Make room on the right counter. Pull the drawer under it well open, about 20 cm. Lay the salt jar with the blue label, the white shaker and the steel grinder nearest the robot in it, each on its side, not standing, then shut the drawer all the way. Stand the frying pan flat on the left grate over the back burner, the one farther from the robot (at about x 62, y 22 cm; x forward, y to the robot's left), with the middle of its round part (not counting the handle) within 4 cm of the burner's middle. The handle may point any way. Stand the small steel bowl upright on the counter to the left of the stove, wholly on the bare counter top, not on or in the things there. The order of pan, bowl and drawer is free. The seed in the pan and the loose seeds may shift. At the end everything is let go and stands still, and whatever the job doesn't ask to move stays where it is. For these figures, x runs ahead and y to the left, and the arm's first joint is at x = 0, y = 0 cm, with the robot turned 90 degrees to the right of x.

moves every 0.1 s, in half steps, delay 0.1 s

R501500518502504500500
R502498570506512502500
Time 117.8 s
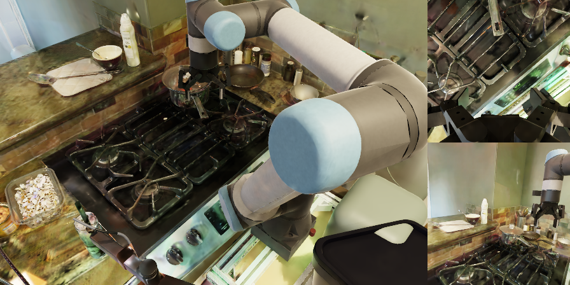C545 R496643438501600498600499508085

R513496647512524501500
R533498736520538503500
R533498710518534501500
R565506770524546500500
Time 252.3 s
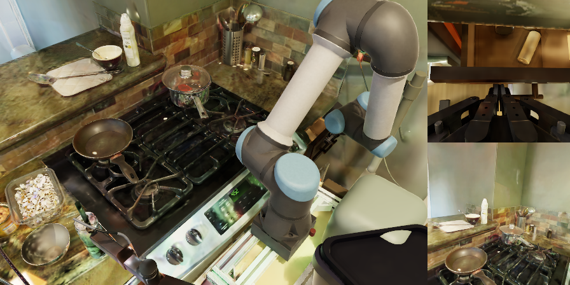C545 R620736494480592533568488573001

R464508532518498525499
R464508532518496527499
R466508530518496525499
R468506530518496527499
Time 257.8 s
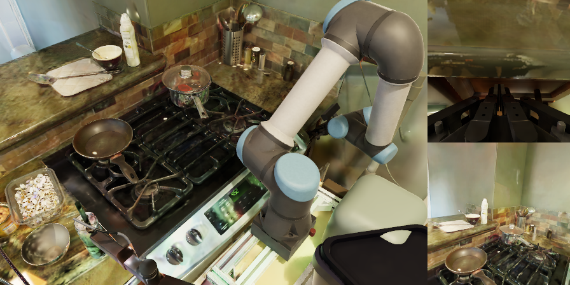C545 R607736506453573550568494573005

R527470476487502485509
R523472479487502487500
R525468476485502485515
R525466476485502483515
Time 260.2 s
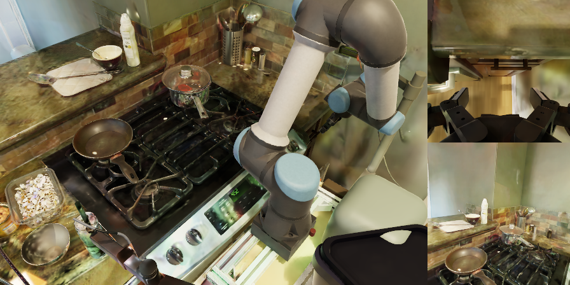C545 R617718496479594528568493573085

R504496498
hold
hold
hold
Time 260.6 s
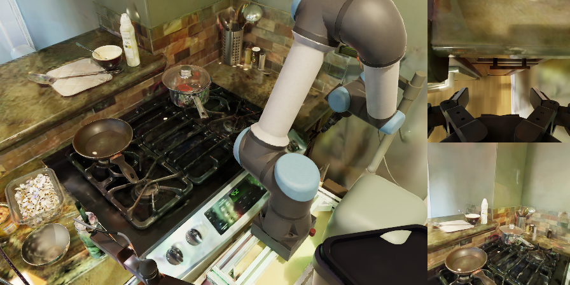C545 R617718496480594528568493573085

hold
hold
hold
hold
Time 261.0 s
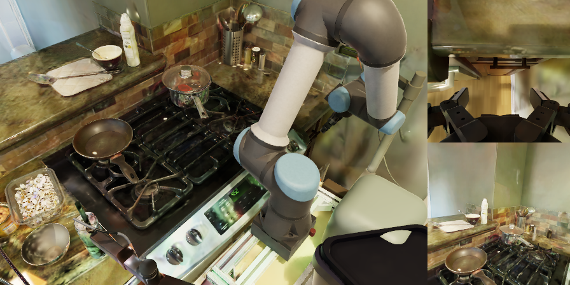C545 R618718496480594528568493573085

hold
hold
hold
hold
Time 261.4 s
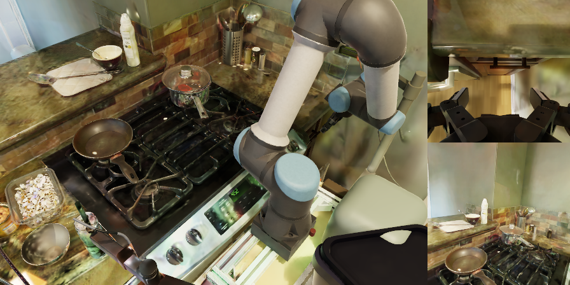C545 R618718496480594528568493573085

hold
hold
hold
hold
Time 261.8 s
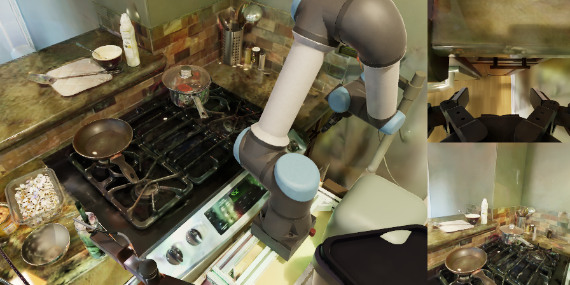C545 R618718496480594528568493573085

done
